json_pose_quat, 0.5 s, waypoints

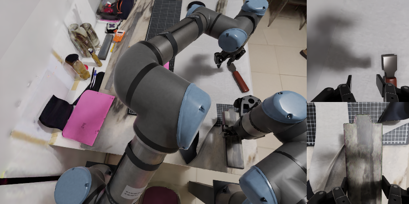R 249 -250 94, -1 0 -100, 0 -100 0, 65. L 620 -239 73, 0 -1 -100, 31 -95 1, 50. Camera 77 6 742, 40 11 -91, 14 -99 -6
{"right": {"position": [0.249, -0.250, 0.094], "rotation": [0.001, -1.000, 0.001, 0.003], "gripper": 0.065}, "left": {"position": [0.620, -0.239, 0.073], "rotation": [0.003, 0.988, 0.157, 0.001], "gripper": 0.050}}

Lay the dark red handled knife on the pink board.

{"right": {"gripper": 0.025}, "left": {"position": [0.576, -0.340, 0.062], "rotation": [-0.001, 0.982, 0.188, -0.003], "gripper": 0.051}}
